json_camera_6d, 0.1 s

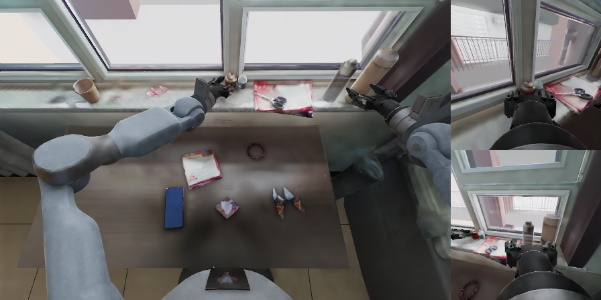R 445 -209 729, -16 -66 73, 98 -16 7, 81. L 20 -287 897, 46 -57 68, 87 45 -21, 50. Camera 906, -1 -43 -91
{"right": {"position": [0.445, -0.209, 0.729], "rotation": [-0.071, -0.734, -0.676, 0.984, -0.163, 0.074], "gripper": 0.081}, "left": {"position": [0.020, -0.287, 0.897], "rotation": [0.187, -0.689, -0.700, 0.866, 0.452, -0.213], "gripper": 0.050}}

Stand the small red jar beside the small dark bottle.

{"right": {"position": [0.445, -0.209, 0.729], "rotation": [-0.072, -0.735, -0.675, 0.984, -0.164, 0.074], "gripper": 0.080}, "left": {"position": [0.021, -0.286, 0.898], "rotation": [0.194, -0.687, -0.700, 0.866, 0.456, -0.207], "gripper": 0.062}}
